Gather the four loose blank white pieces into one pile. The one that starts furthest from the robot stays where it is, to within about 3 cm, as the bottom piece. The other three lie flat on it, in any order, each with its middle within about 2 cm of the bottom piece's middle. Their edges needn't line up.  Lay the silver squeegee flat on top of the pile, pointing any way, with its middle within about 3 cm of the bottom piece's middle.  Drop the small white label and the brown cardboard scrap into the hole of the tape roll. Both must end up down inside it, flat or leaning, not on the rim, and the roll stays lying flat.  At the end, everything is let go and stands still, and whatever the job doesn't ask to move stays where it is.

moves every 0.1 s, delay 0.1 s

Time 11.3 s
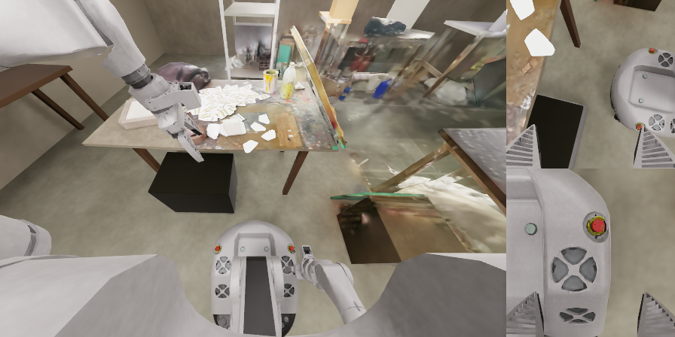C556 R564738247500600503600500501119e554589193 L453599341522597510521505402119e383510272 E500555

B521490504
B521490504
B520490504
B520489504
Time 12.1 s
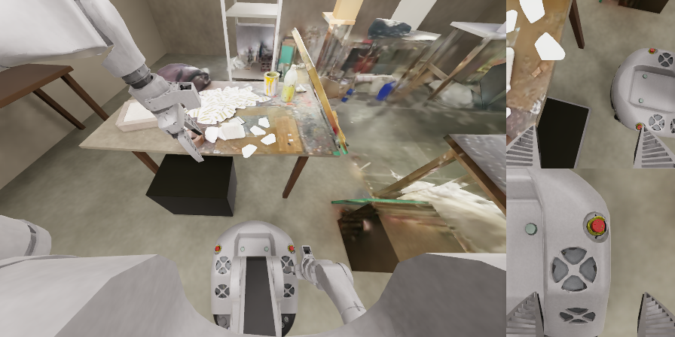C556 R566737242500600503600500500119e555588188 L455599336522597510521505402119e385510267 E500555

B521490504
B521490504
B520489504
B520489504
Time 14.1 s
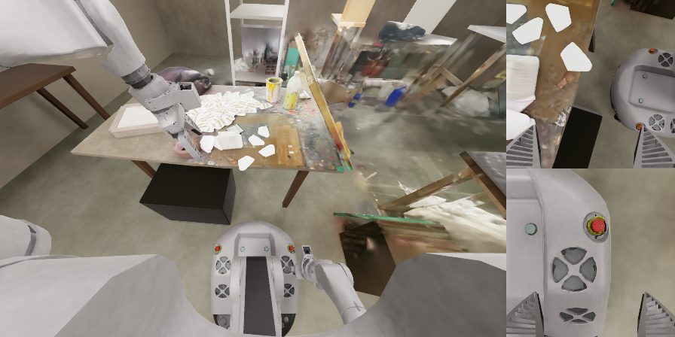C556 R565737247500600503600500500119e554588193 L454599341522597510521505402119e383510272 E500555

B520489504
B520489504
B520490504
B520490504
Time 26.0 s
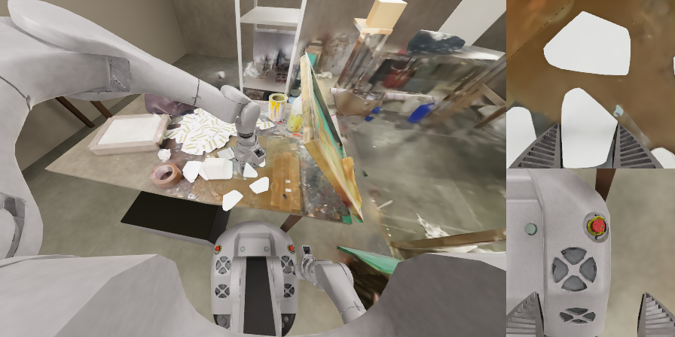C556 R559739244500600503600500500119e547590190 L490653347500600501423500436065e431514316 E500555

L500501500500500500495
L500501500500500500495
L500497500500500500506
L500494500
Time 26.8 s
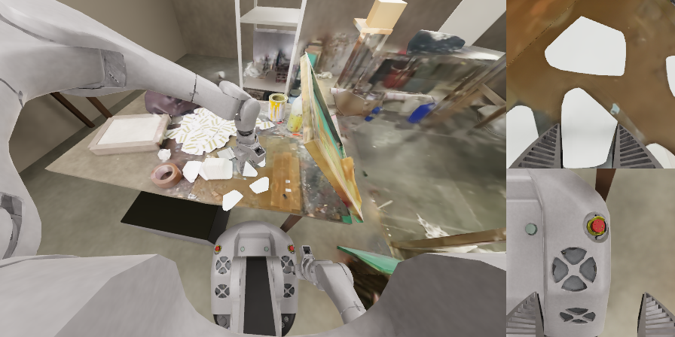C556 R559739244500600503600500500119e547590190 L490650347500600500423500436065e430512315 E500555

L500498501
L501498501
L501498501
L500498501
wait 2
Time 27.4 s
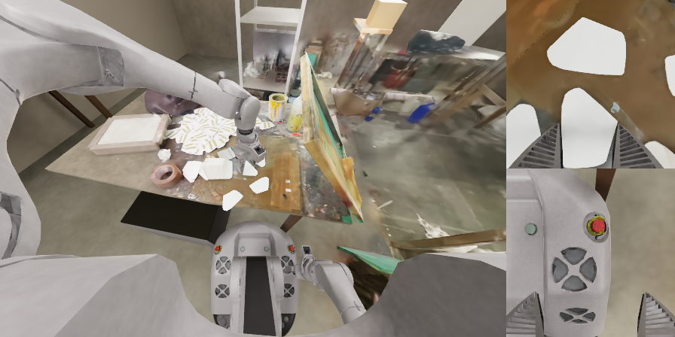C556 R559739244500600503600500500119e547590190 L490649347500600501423500436065e430511315 E500555

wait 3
L502500505500498500500e503502501
L507501518501492500500e511505503
L513503530502485501500e522510505
L519503536502479501500e531515506
L523504534501476500500e537517505
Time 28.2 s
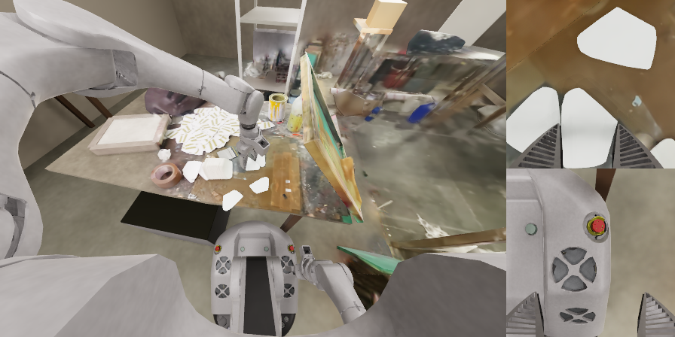C556 R559739244500600503600500500119e547590190 L493648356499600502434501425065e435513316 E500555

L525505527500475500500e538518503
L525505518499477500500e536518501
L521506507497482499500e529515499
L514505501498489499500e519510499
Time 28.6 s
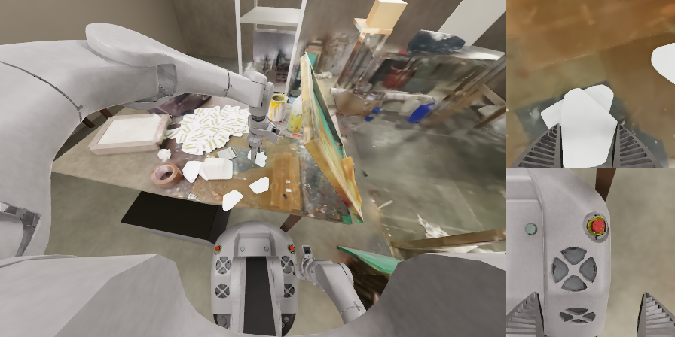C556 R559739244500600503600500500119e547590190 L503649366499600502462501408065e448519317 E500555

L506503500499495500500e508505499
L502502500
L500502500
hold
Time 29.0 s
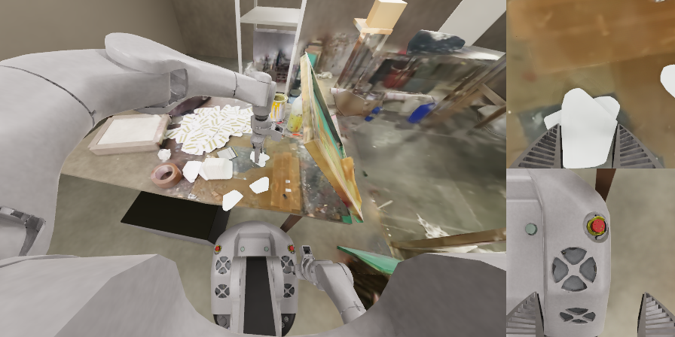C556 R559739244500600503600500500119e547590190 L505649366500600500469500405065e452521317 E500555

hold
L500503501
L500505501
L500505501
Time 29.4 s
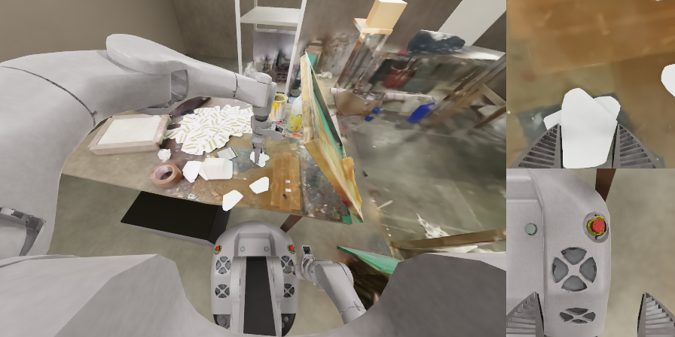C556 R559739244500600503600500500119e547590190 L505650366500600500469500405065e452522317 E500555

L501505500
L501505500
L500504500
L500503501500501500514
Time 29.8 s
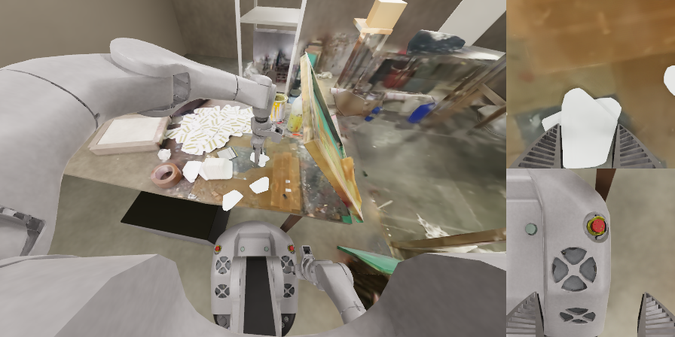C556 R559739244500600503600500500119e547590190 L505651366500600500469500405065e453523317 E500555

L500502501500501500513e503496500
L499501500500501500510e503496500
L501498501
hold
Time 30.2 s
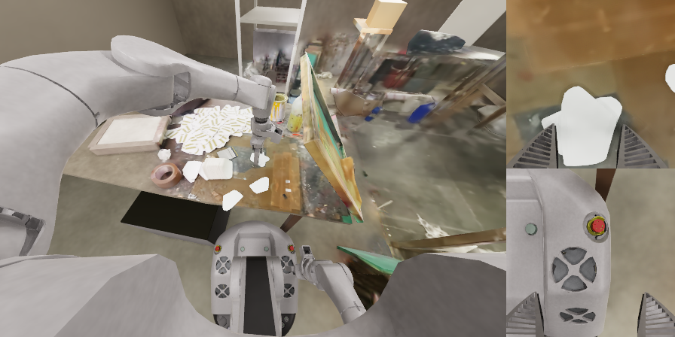C556 R559739244500600503600500500119e547590190 L505652366499600500469500405076e453522317 E500555

hold
hold
L500494501
L499489500
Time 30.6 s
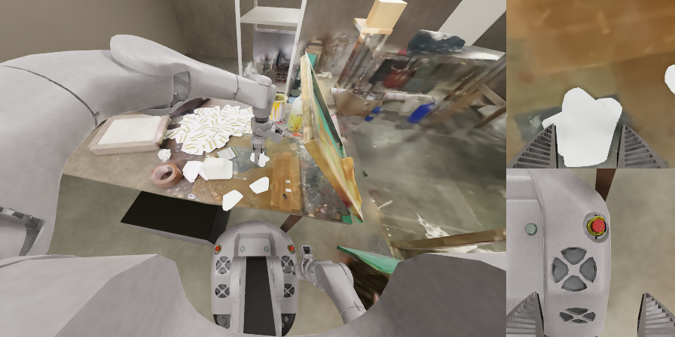C556 R559739244500600503600500500119e547590190 L505651367500600500468500405077e453522317 E500555

L500492499
L499497499
L500499499
hold
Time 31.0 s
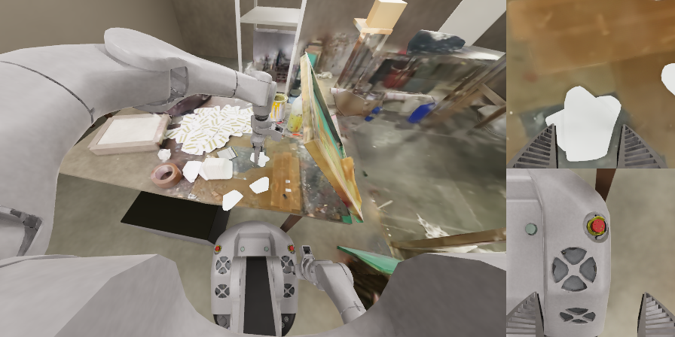C556 R559739244500600503600500500119e547590190 L505649367500600500468500405077e453520317 E500555

L500498503502502500500e499498500
L499495514507510502500e498493500
L497492527513521504500e497487500
L502487533518532505500e496480499
L508482529519541506500e493474498
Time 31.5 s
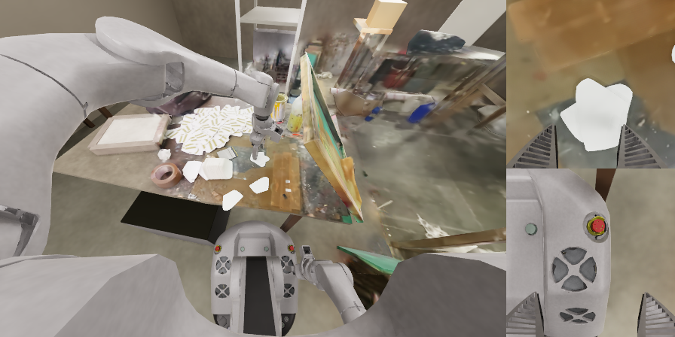C556 R559739244500600503600500500119e547590190 L504647374497599513449510415077e452516317 E500555

L513481515518548507500e492470497
L513487493514552508500e490467495
L506495465508555510500e489465493
L493504438501555511500e488464491
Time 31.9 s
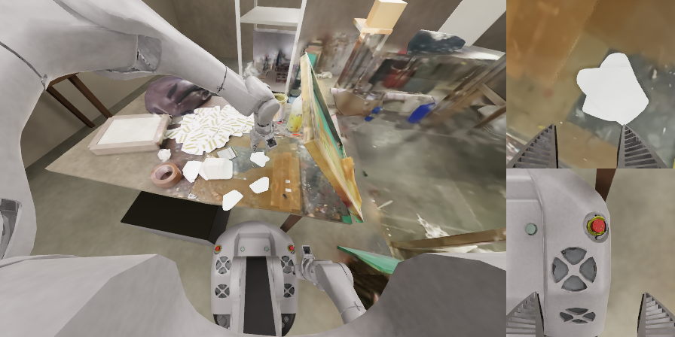C556 R559739244500600503600500500119e547590190 L508643376505593536406516470077e448505315 E500555

L474512415495552512500e488464489
L455514402490547512500e487465488
L441511397486541513500e487468487
L433505402485534512500e488472487
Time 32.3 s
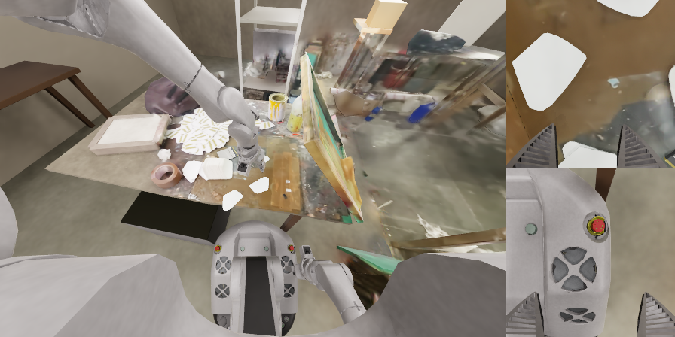C556 R559739244500600503600500500119e547590190 L496648342510597521408501539077e444493311 E500555

L435500415486527511500e490476488
L447496435488519508500e492482491
L466496460493511505500e495489494
L485497484497504502500e498495497
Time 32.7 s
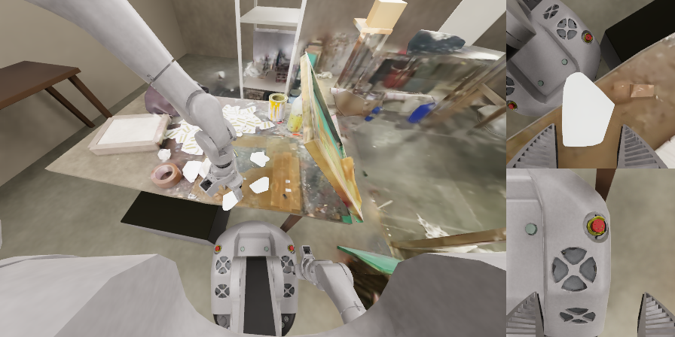C556 R559739244500600503600500500119e547590190 L473649312501600502426500567077e440485307 E500555

L496499496
hold
L498500500
L498500499
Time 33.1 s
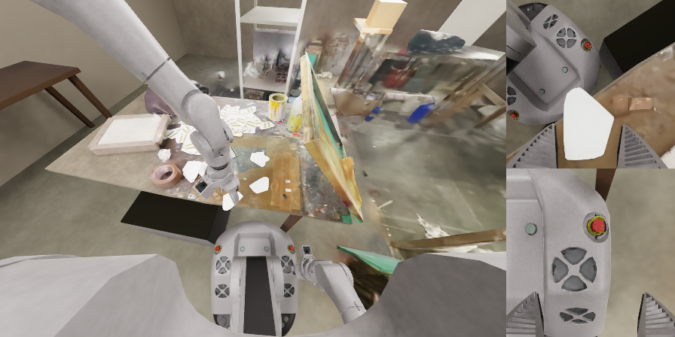C556 R559739244500600503600500500119e547590190 L471648309501600500427500569077e440483307 E500555

hold
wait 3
L500506500
L500511500
L501512500
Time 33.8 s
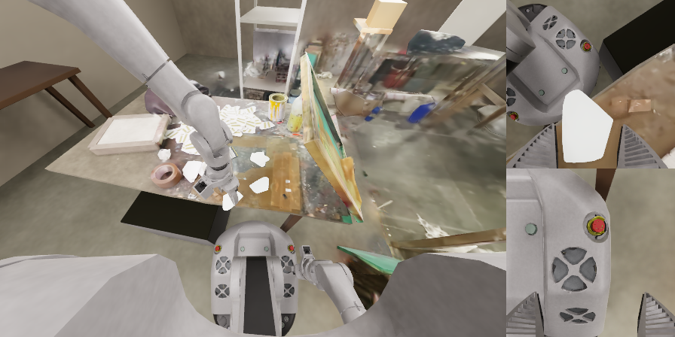C556 R559739244500600503600500500119e547590190 L470649309500600500428500569077e440484307 E500555

L502510500
L501507501
L501505502
L501503502
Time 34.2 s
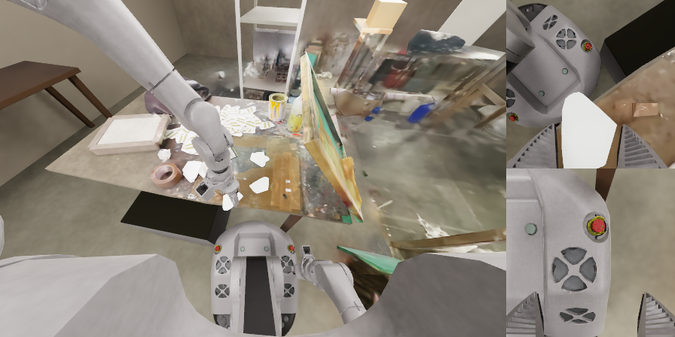C556 R559739244500600503600500500119e547590190 L471652309500600499428501569077e441487309 E500555

L501502502
L500502502
L500502502
L501501502501500500495
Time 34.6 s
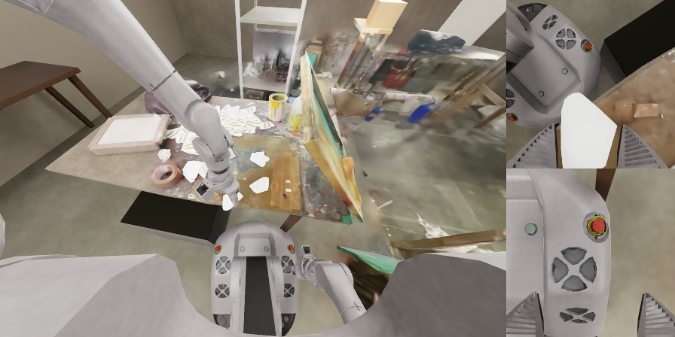C556 R559739244500600503600500500119e547590190 L471653309500600499428501569077e441487309 E500555

L501500502501500500495
L501500501500500500492
L501500501500500500492
L501498500500500500492e498502501
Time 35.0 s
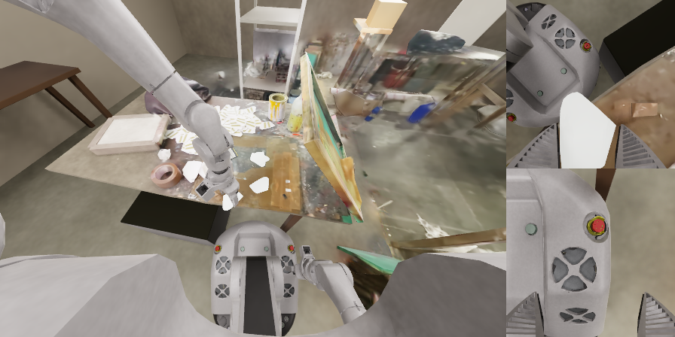C556 R559739244500600503600500500119e547590190 L470653309500600500428500569069e441488309 E500555

L501498499500500500492
L501499498500500500495
L501500498500500500495
L502496499500500499506
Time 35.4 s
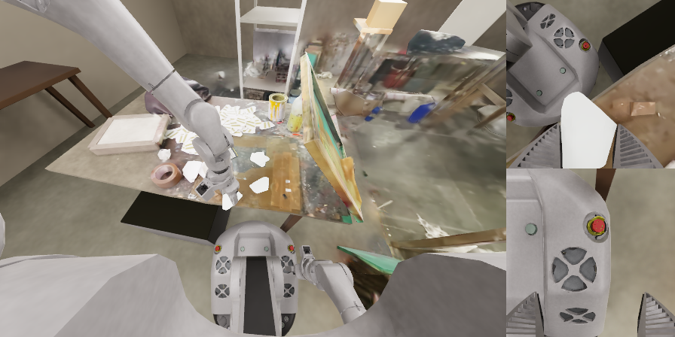C556 R559739244500600503600500500119e547590190 L470653309500600501428499569065e440487309 E500555

L502493499
L502488500
L501486500
L501484499
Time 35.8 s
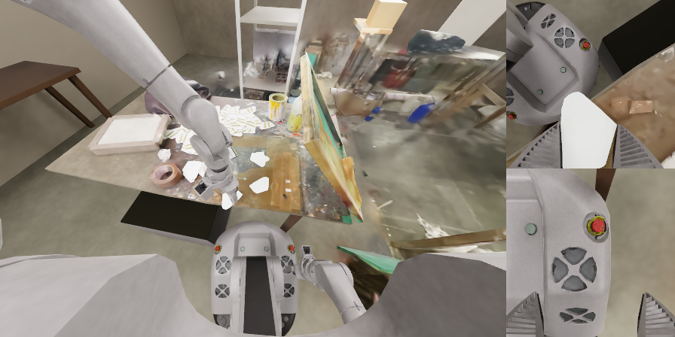C556 R559739244500600503600500500119e547590190 L470650309500600501428500569065e439485308 E500555

L501484499
L502484498
L502484498
L501483498
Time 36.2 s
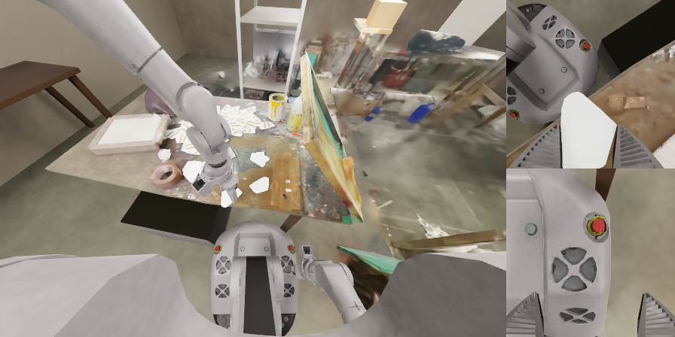C556 R559739244500600503600500500119e547590190 L470644310500600501428500569065e438480305 E500555

L501483499
L502484499
L502484499
L501490498
